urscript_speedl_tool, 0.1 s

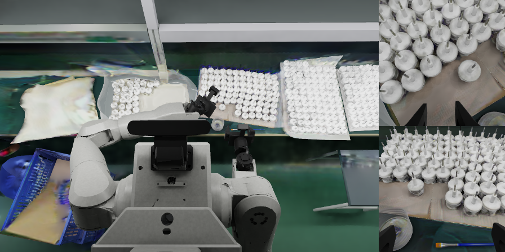R 220 1132 397, 1 42 91, 100 0 -1, 89. L 94 1147 527, 40 76 51, 78 1 -63, 26. Camera 1257, -1 94 34, 100 1 0

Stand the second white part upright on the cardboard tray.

speedl(in_tool([0.000, 0.000, 0.000, 0.00, 0.00, 0.00]), a=5) # right
rq_move(3) # right
speedl(in_tool([-0.088, -0.095, -0.055, 0.12, -0.05, -0.15]), a=5) # left
rq_move(180) # left
